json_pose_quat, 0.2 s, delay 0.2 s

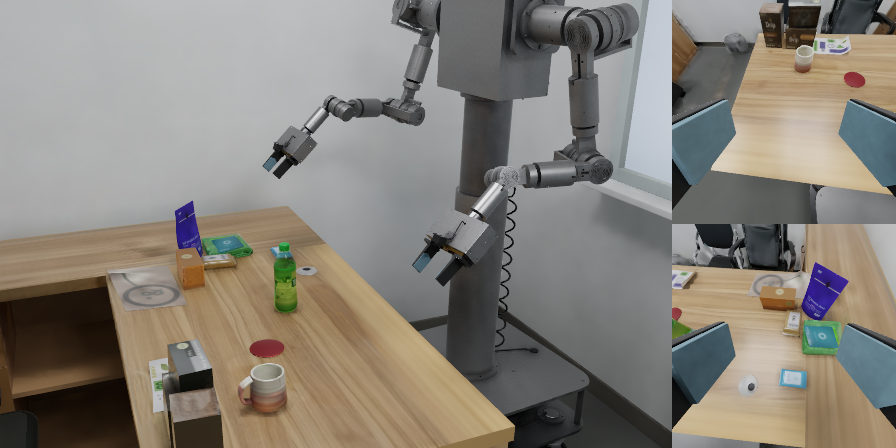R 525 -404 313, 72 -2 -69, -2 -100 0, 82. L 475 414 275, 74 3 -67, 1 -100 -4, 82. Base. Camera 1302 1592 908, -42 -84 -34, -89 45 0
{"right": {"position": [0.525, -0.404, 0.313], "rotation": [0.005, 0.920, -0.008, 0.392], "gripper": 0.082}, "left": {"position": [0.475, 0.414, 0.275], "rotation": [0.020, -0.914, 0.003, -0.405], "gripper": 0.082}, "base": [0.000, 0.000, 0.000]}

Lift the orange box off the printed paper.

{"base": [0.020, -0.004, 0.016]}
